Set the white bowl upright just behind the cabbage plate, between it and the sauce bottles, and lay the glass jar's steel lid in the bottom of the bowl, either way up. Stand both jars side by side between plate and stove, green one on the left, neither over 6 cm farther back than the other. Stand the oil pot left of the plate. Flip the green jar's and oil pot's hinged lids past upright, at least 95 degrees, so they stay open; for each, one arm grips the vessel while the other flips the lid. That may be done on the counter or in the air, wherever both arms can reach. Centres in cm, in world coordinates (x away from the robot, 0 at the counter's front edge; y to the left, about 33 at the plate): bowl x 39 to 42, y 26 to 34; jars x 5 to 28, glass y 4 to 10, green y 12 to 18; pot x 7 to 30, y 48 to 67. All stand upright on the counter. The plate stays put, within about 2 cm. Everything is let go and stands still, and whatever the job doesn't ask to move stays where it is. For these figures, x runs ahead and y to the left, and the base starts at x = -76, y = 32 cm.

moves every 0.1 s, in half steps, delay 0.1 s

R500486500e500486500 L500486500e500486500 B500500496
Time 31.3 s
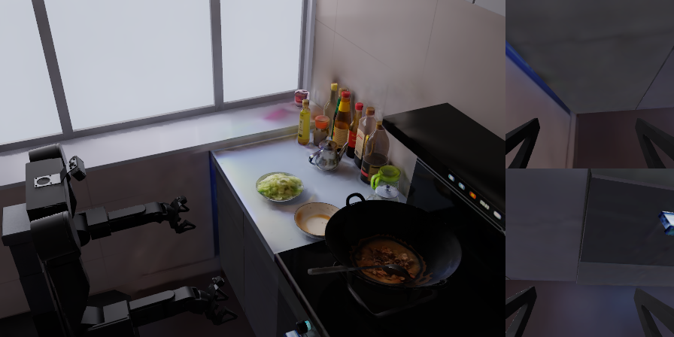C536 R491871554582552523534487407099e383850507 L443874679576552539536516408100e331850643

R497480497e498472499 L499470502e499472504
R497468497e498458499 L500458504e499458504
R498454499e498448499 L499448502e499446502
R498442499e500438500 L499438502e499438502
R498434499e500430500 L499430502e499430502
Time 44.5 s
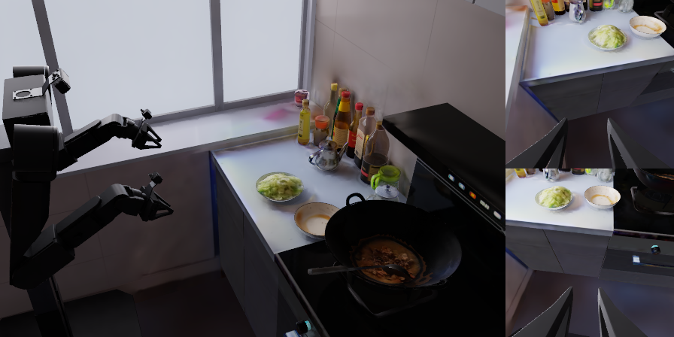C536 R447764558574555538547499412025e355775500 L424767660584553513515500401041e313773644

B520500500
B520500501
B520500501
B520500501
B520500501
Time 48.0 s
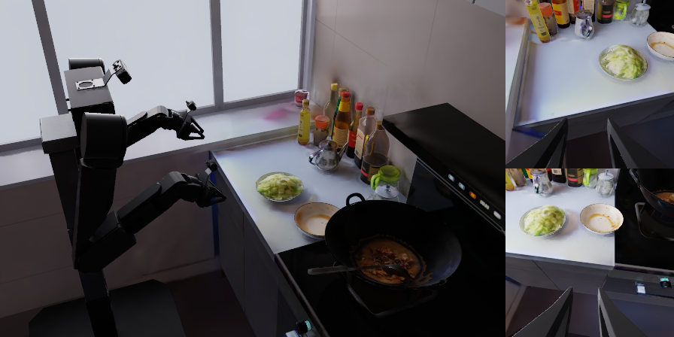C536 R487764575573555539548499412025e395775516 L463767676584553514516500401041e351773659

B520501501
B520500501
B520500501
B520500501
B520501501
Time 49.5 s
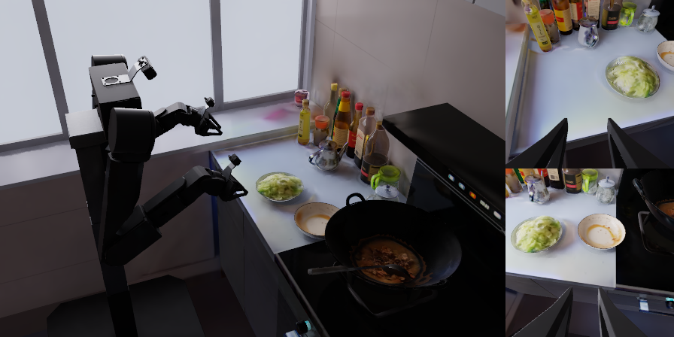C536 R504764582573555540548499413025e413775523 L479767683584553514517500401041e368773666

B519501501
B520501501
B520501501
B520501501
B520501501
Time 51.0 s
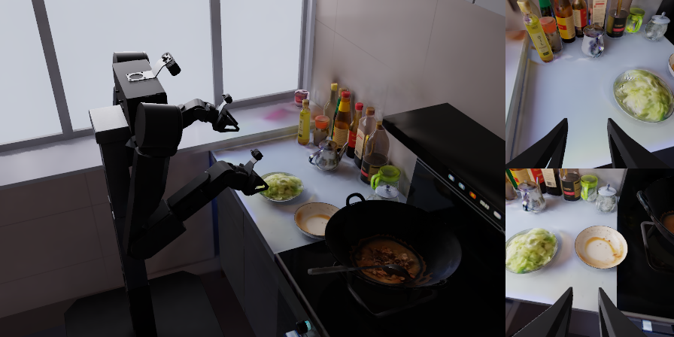C536 R521764590573555540549499413025e430775530 L495767691584553515518500402041e384773673

B520501501
B520501501
B520501501
B519501501
B519501501
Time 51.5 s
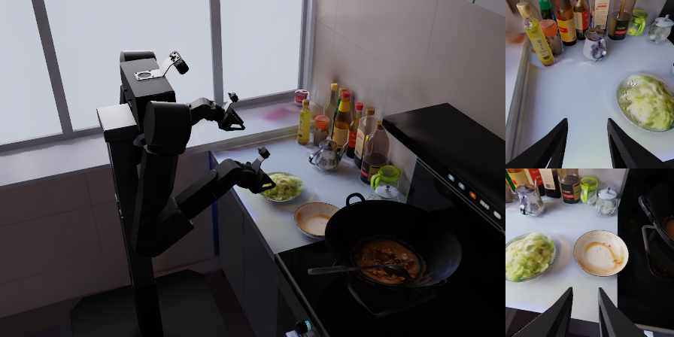C536 R527764592573555540549499413025e436775532 L501767693584553515518500402041e390773675

B519501501
B520501501
B520500501
B520500501
B520500501
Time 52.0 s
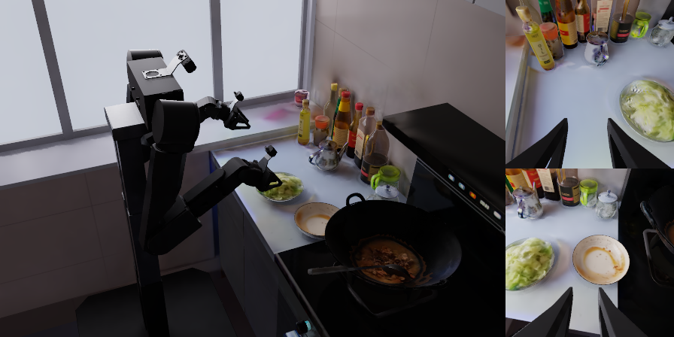C536 R533764595573555541549499413025e442775535 L507767696584553515518500402041e396773678

B520501501
B520501501
B520501501
B520501501
B520501501
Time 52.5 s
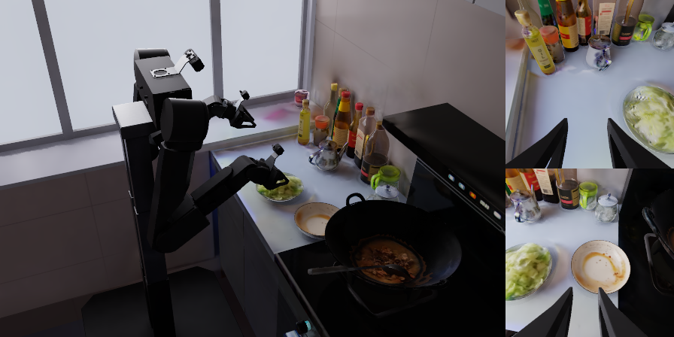C536 R538764598573555541550499413025e448775537 L512767699584553516518500402041e401773680

B520501501
B520501501
B520501501
B520501501
B520501501
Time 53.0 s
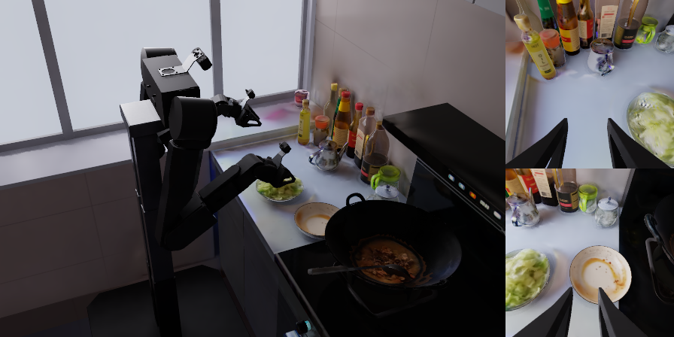C536 R544764601573555541550499413025e453775540 L517767701583553516518500402041e407773682

B520501501
B520500501
B520500501
B515500501
B510501500
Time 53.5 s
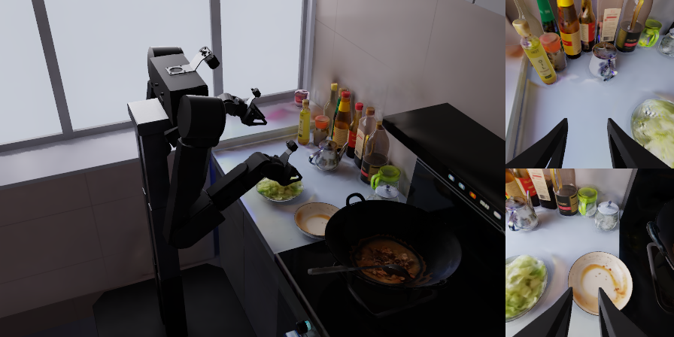C536 R549764603572555541550499413025e458775542 L522767704583553516519500402041e411773684

B505501500
hold
hold
hold
R499510497492492499500 L518514494504500500500
R495522496484484496500 L534530486506500500500
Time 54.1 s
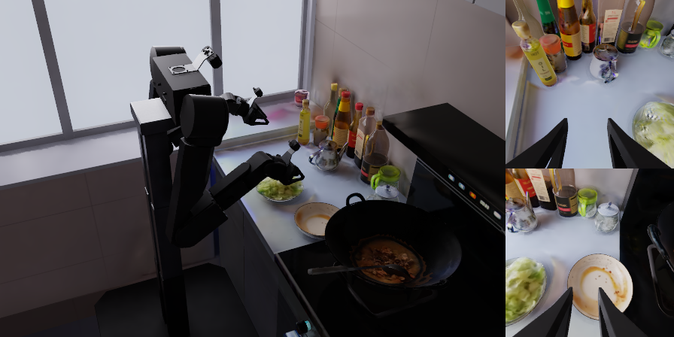C536 R550764604572555542553496415025e462773538 L524768705584552518519503402041e415774683

R495542487470472494500 L562560471510500502500
R491562481458466496500 L582572463514500502500
R494572478453462494500 L595586448514502503500
R494572478451460493500 L598590452517500505500
R494576474449462492500 L593592447517500507500
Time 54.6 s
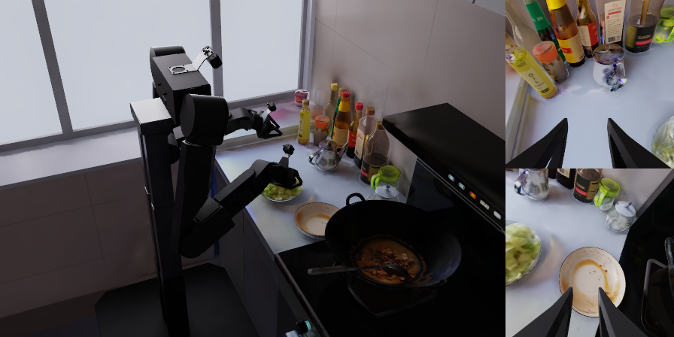C536 R547774602563563545573469440025e469768525 L541781700583547529522521405041e425777678

R496572472450462490500 L587586447517498507500
R495570474451460493500 L572572452515500506500
R500566474452458491500 L561562456510502506500
R507560473453458489500 L543544468507500505500
R505562472452460491500 L533532472503502503500
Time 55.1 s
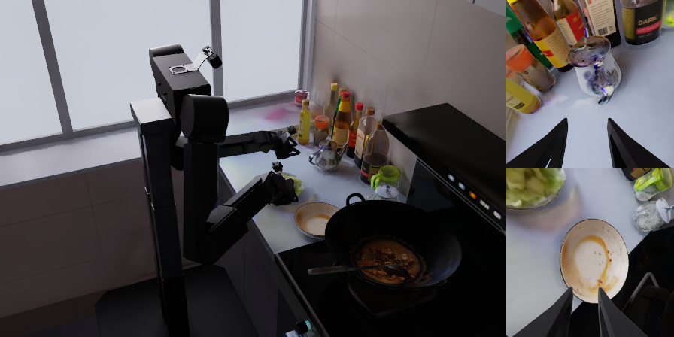C536 R545790598554575538583446488025e482759512 L556796693581545538524535409041e439779673

R505558472456464493500 L520516478e519496512
R504552474460466492500 L512506486e514496519
R506544474466470493500 L510500487
R507536477472476495500 L505502498
R510526480478484495500 L504502495
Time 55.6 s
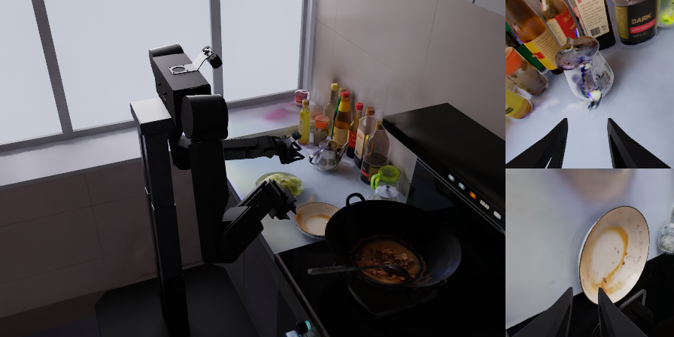C536 R544801594549582529577444530025e494754509 L559798690582544538523535409041e442779673

R509518482484490496500 L505500493
R511512485488496497500 L504500495
R510506487492498499500 Le504496512
R512502492 Le504496512
R508502490
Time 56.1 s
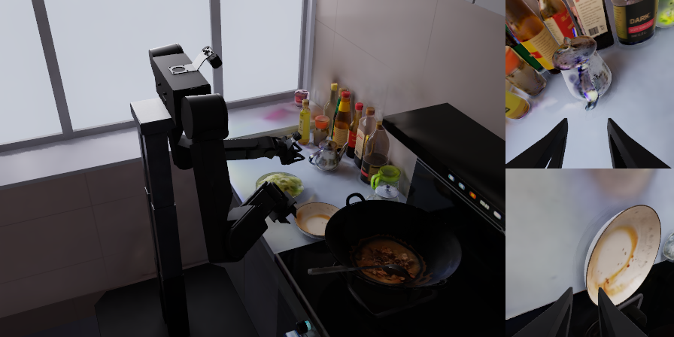C536 R544803593548584526575445537025e497753509 L560798689582544537522535409041e443778674

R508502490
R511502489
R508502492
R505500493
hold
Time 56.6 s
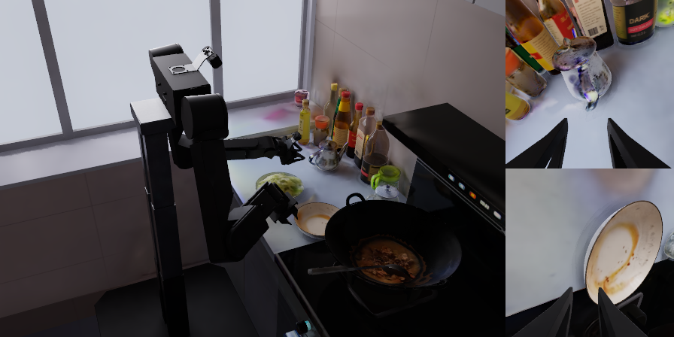C536 R545804592549584525575446538025e498753509 L560798689582544537522535409041e444778675

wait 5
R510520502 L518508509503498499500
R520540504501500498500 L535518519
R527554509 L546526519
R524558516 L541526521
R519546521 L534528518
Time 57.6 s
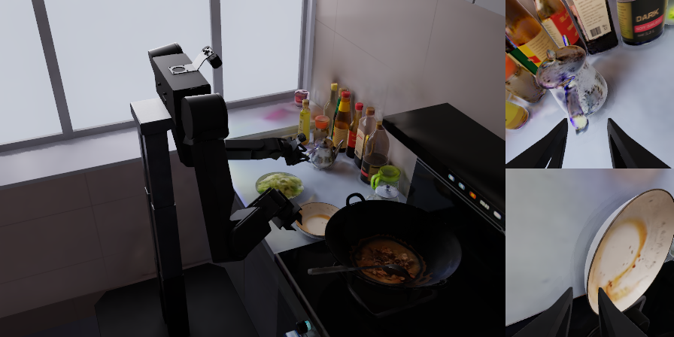C536 R551813593550583525574445539025e500754511 L568801695582541539523538411041e451777678

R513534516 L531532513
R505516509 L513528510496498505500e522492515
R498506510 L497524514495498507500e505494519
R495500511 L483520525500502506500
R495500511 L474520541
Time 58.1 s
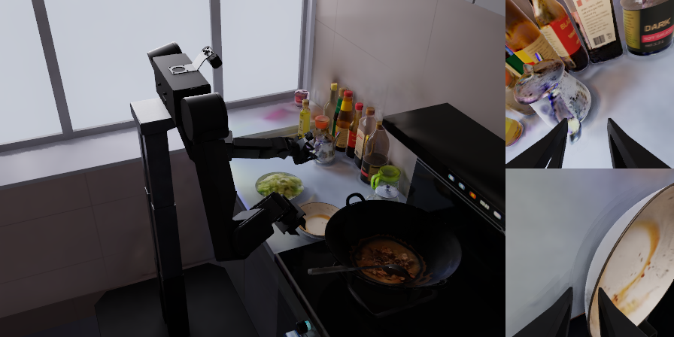C536 R552817593549584524574445539025e501756514 L573801697584541537522536409041e455775681

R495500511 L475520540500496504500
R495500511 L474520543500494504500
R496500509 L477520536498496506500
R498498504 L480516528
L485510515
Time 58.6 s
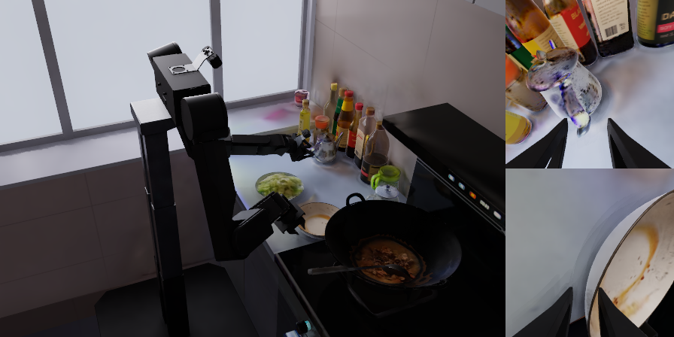C536 R552817594549584525574445538025e501756514 L570802705582542538523537410041e454775685

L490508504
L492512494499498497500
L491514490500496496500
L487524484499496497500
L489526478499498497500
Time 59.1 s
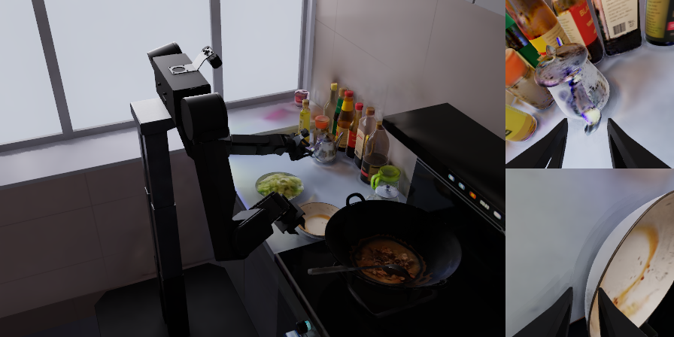C536 R552817594549584525574445538025e501756514 L569803706582540541526537411041e453775685

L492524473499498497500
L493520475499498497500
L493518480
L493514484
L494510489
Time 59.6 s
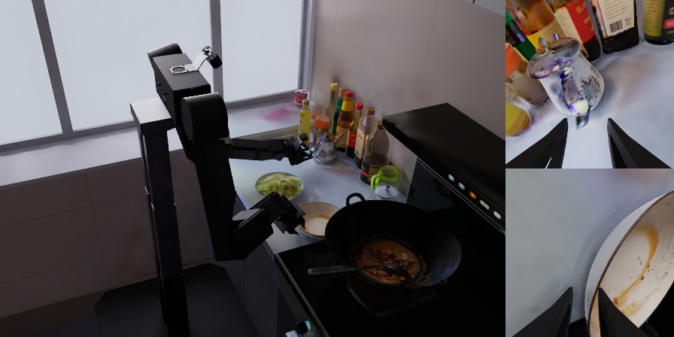C536 R552817594549584525574445538025e501756514 L569806703583537542528537411041e453775682

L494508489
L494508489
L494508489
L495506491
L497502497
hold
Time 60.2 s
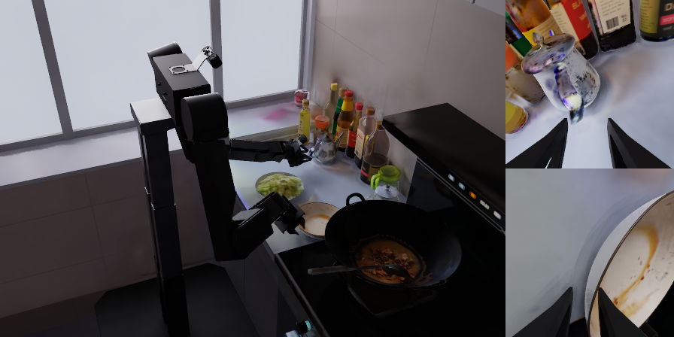C536 R552817594549584525574445538025e501756514 L568807702583538541528536411041e453775683

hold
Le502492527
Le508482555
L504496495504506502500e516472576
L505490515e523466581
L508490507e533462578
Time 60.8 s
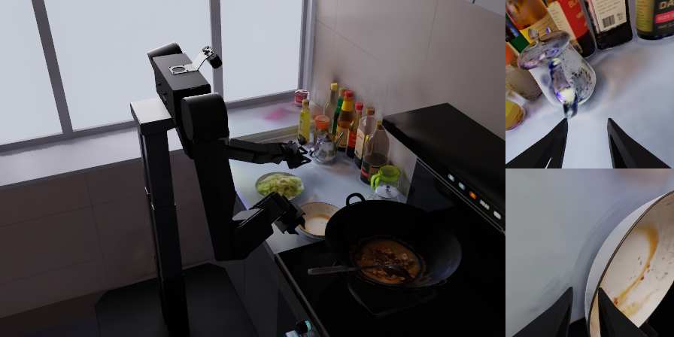C536 R552817594549584525574445538025e501756514 L568806702583537542528536411041e454773689

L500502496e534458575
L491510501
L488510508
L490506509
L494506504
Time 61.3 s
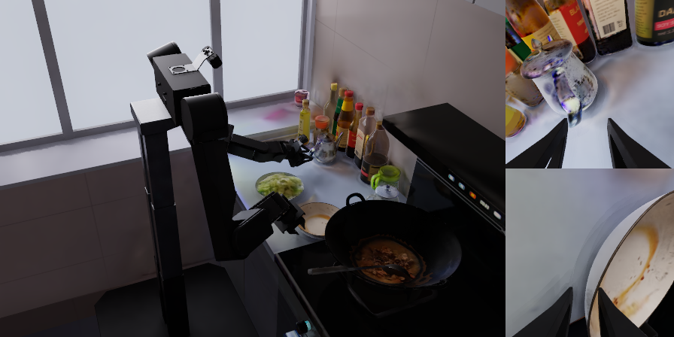C536 R552817594549584525574445538025e501756514 L568807700583537541527536411041e458769698

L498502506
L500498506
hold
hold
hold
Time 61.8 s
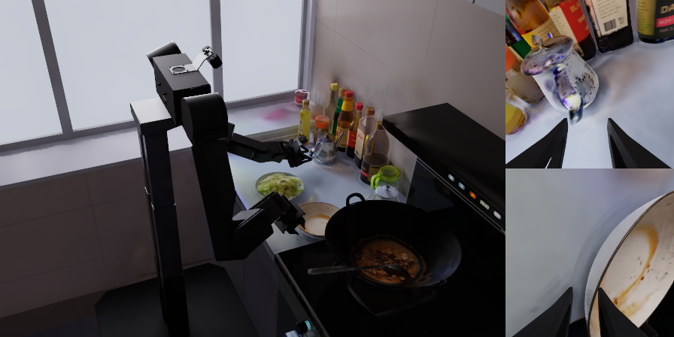C536 R552817594549584525574445538025e501756514 L568807701583538541527536411041e459768700

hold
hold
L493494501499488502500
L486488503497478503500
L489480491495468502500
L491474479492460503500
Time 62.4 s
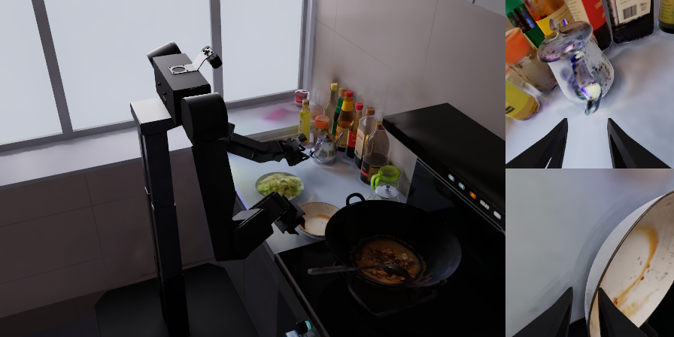C536 R552817594549584525574445538025e501756514 L564806706573541555541539417041e460768698

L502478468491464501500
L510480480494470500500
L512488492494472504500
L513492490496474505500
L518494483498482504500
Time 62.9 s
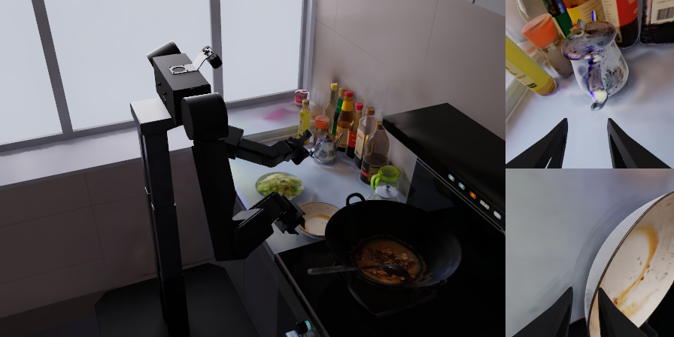C536 R552817594549584525574445538025e501756514 L565801702553545572563536431041e470769687

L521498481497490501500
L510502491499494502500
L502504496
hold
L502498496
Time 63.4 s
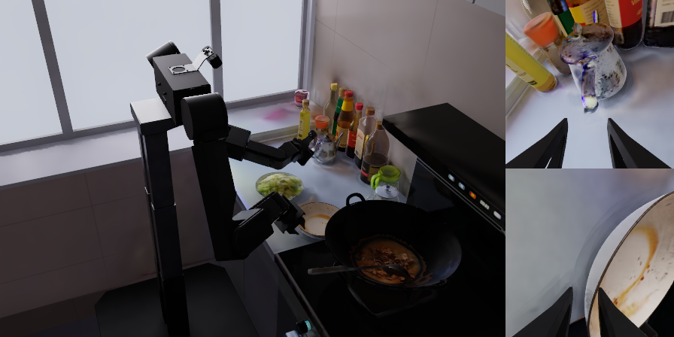C536 R552817594549584525574445538025e501756514 L567802701550546573565536433041e475768684

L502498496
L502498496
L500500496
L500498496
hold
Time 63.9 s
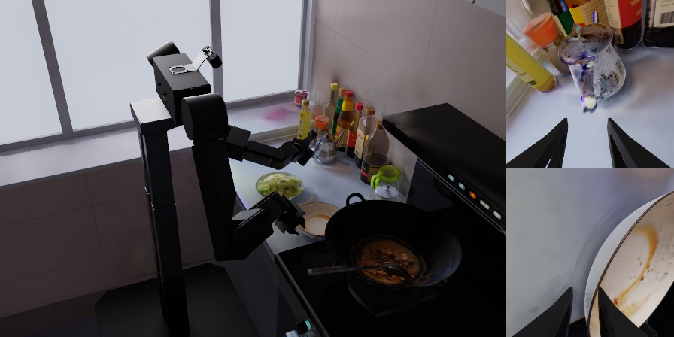C536 R552817594549584525574445538025e501756514 L567801700550546573565536433041e475767683

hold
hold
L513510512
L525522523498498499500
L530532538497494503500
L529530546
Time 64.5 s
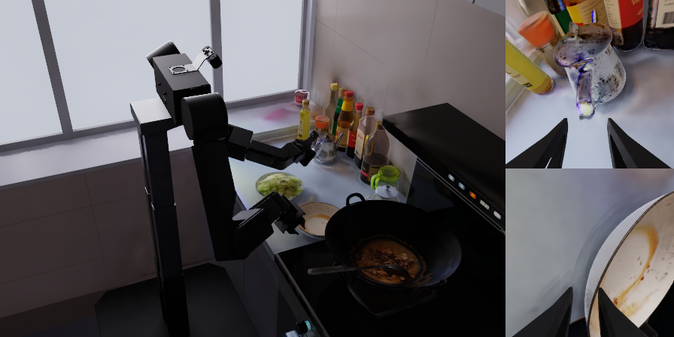C536 R552817594549584525574445538025e501756514 L572805705550546574566535434041e478766682

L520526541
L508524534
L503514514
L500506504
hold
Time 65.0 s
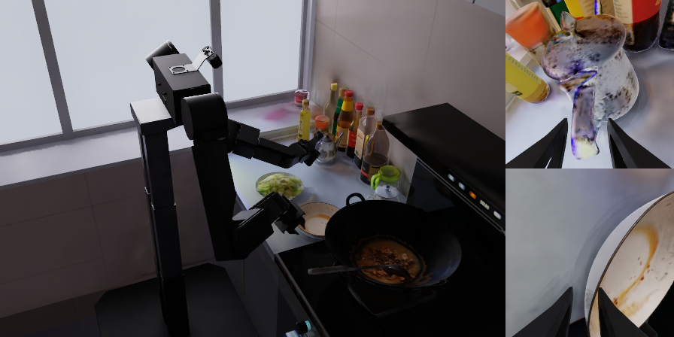C536 R552817594549584525574445538025e501756514 L574808710548547574566536434041e483764682

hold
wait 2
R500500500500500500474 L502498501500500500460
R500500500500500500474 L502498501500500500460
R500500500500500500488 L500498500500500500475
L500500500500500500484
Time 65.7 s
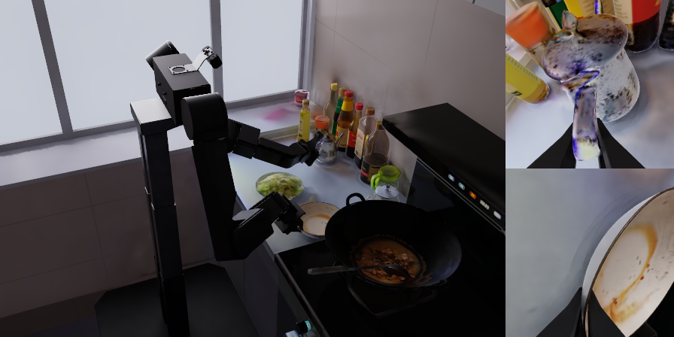C536 R552817595549583525574445538005e501756514 L574808710548547574566536435017e483763682

L500500500500500500484
L500500500500500500484
R498472499 L500476500
R500444500 L500452500
R499452502 L506454496502504496490
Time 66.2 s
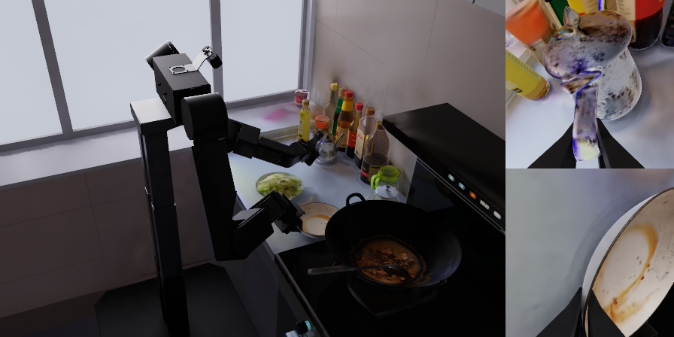C536 R550814595546585524576448540005e501756514 L573807708545551573566536434017e483763683

R514464503505500493496 L507466503506504492490
R512480496 L505478504505504493490
R511484494 L504480502504504495490
R510484496 L503480503504502495490
R511484494 L505478504505502493490
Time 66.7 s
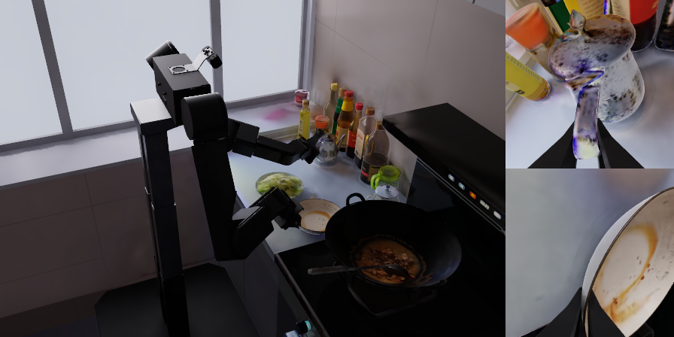C536 R550812595547585524575447539005e501756514 L573805709546550573566535434017e482763684

R507488499 L506482502504502495490
R504492500 L502490501
R502494501 L500496500
R502496501
hold
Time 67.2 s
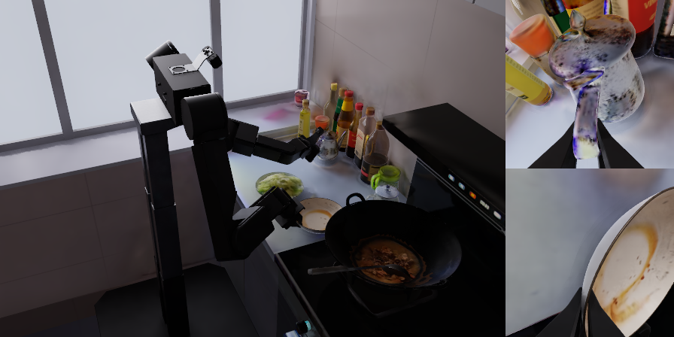C536 R551811595548584525575446539005e503755514 L574803709548548573566535434017e480764685

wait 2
R513498521500490500496 L476494486
R526498541500482500496 L452490474500502500490
R550496564499478497496 L428486455499508497490
R558500576497476497496 L411486448498510499490
R560500602498474499496 L398480443497514497490
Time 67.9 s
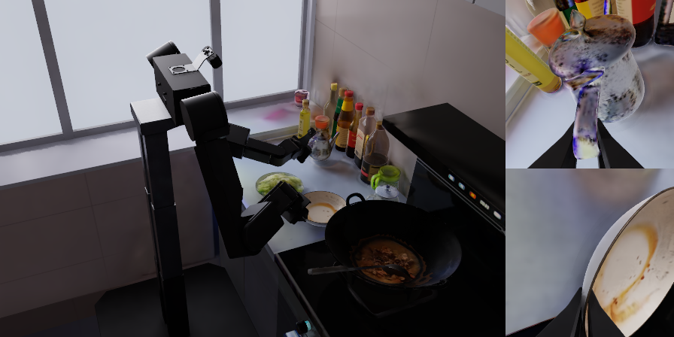C536 R561809607544584533566445551005e515754523 L557802701549549572563537432017e465769689

R561498614500472500496 L392476443498516495490
R566500618500472500496 L384474450498522495490
R567502610496472500496 L379478457497524497490
R566506603496474500496 L375482477497532497490
R564508597496474498496 L377488489496538498490
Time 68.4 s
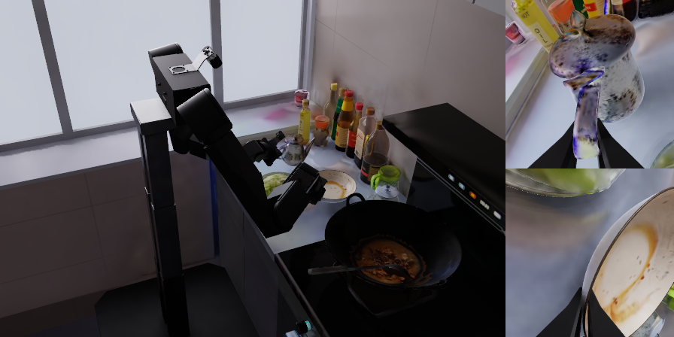C536 R574807633534583544551444565005e533751542 L531798692564547561549537421017e439770698

R552514580494480500496 L386494505497536501490
R544516566494484500496 L403496510498534499490
R530524547496488500496 L427510505498528499490
R522530531496492500496 L436524502498520499490
R512544512496496500496 L461542501497512501490
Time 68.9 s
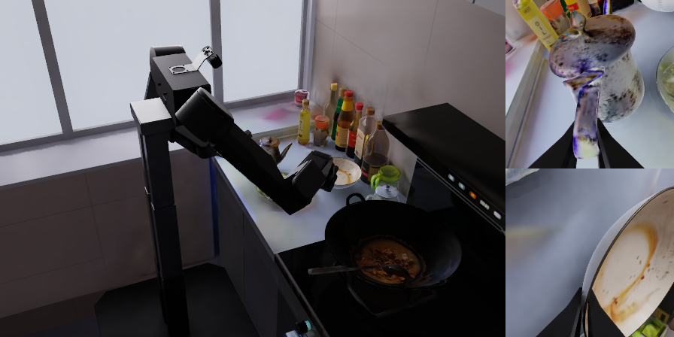C536 R584810650527583549540444573005e545744560 L507801694579546540525536410017e414760714

R503554503 L478550500498506504490
R498546499 L491548505
R493538501 L494542510
R490528502 L498528504
R488520504 L499518502
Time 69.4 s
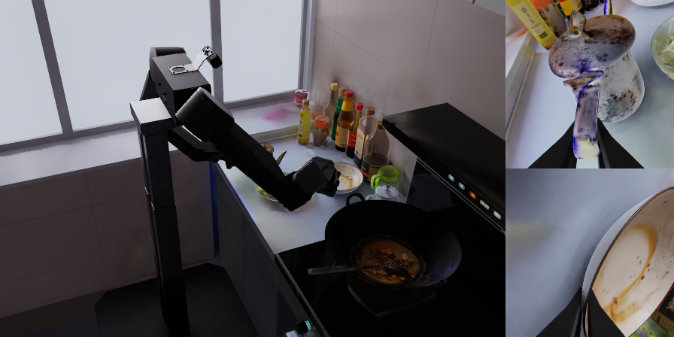C536 R585816649527583548540445573005e545744563 L505807694580547538522536409017e411759714

R490514504 L498510504
R489512506 L498510504
R489512506 L498510504
R489512506 L498510504
R490508504 L498506504
R496504500 L498506504
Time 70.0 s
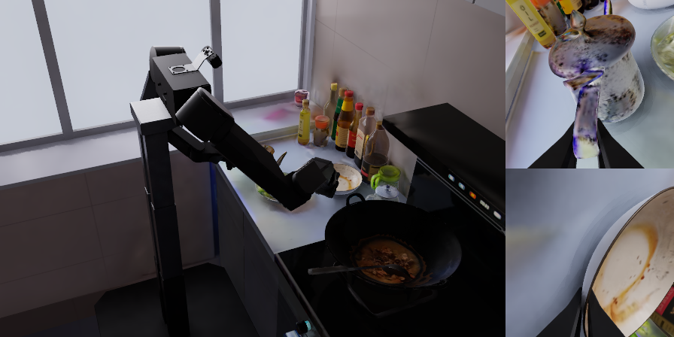C536 R584817651527584548540445573005e545745564 L505808694580547538523535409017e411759714

L498504504
L497504503
L497504503
L498502504
hold
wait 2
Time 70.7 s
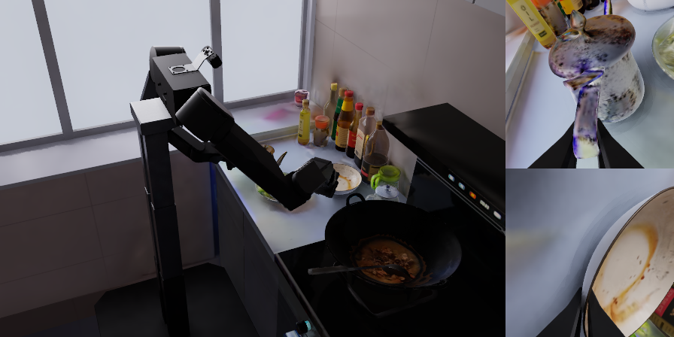C536 R584817651527584548540445573005e545745564 L505808694580546538523536409017e411759714

R500500500500500500524
R500500500500500500524
R500500500500500500518
hold
hold
hold
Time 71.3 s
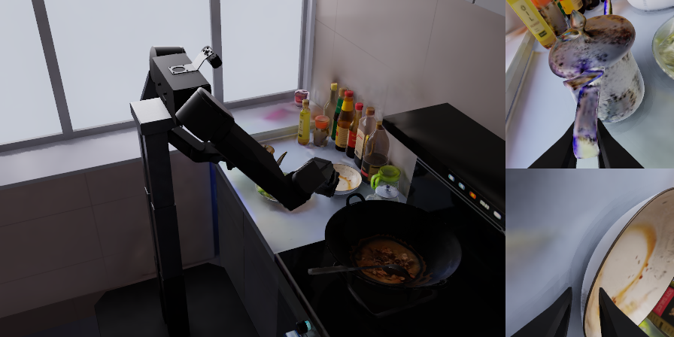C536 R584816650527584548540445574027e545744562 L505808694580546538523536409017e411759714

hold
R493478491
R490458483
R487436479504500502500
R490434468501504503500
R472432478506512516500
R453434493513518527500
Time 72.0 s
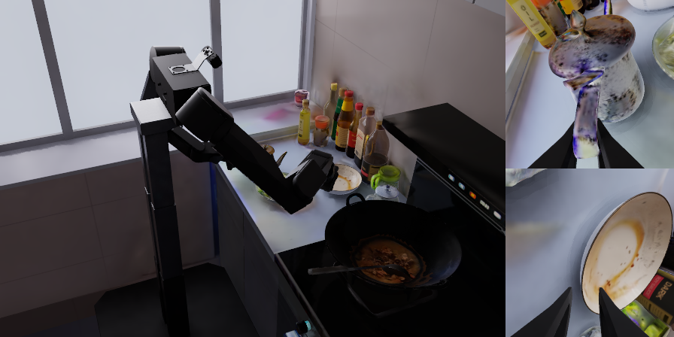C536 R579803646523586546549449571027e542747558 L505808694580546538523536409017e411759714

R429436514517522537500
R412436524520524545500
R410446554521518548500
R414458566519510549500
R438472561510512543500
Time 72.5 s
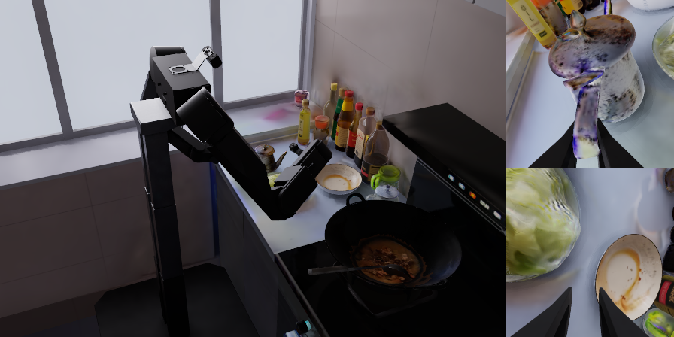C536 R558790655497584555575466556027e533757561 L506808694580546539523536409017e411759714

R452490547501516539500e488512545
R448500548496518542500e499502534
R452506538485518537500
R444490568488526545500
R431486584489528547500
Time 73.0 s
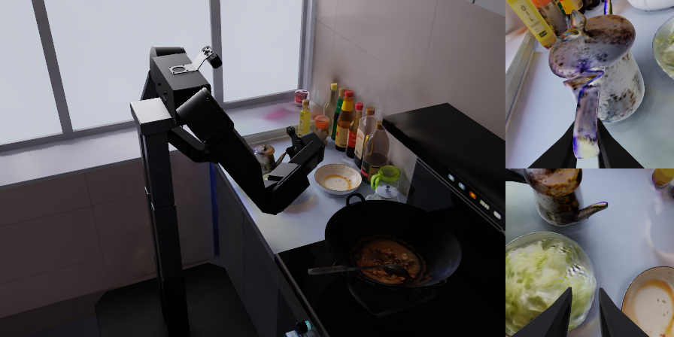C536 R546786669479582553593500537027e528761575 L506808694580546539523536409017e411759714

R434496585489526547500
R441510579491526544500e493494553
R459520567492520536500e512482540
R477530549489510521500
R499514545495510517500
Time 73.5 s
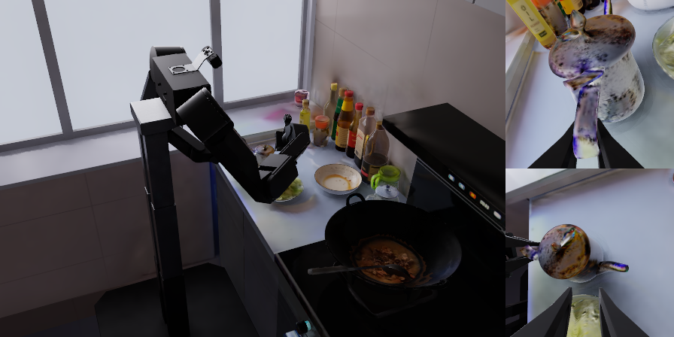C536 R534790687464577553593531518027e525761588 L506808694580546539523536409017e411759714

R495508539500506511500e522474526
R505506515498504506500e524478506
R512510492494498498500
R514508488
R513504490
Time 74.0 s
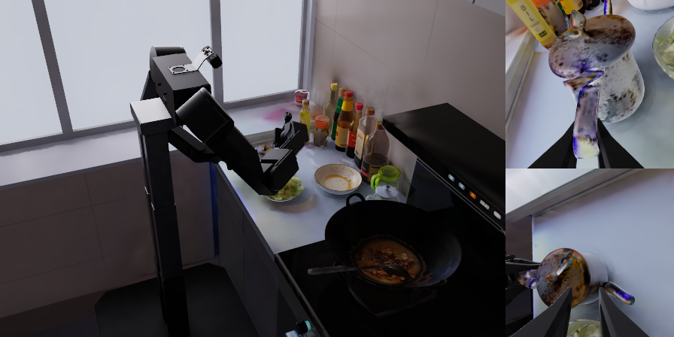C536 R532790692461575554592535517027e527759592 L506808694580546539523536409017e411759714

R513504490
R513504490
R510502491
R505498498
R502494501
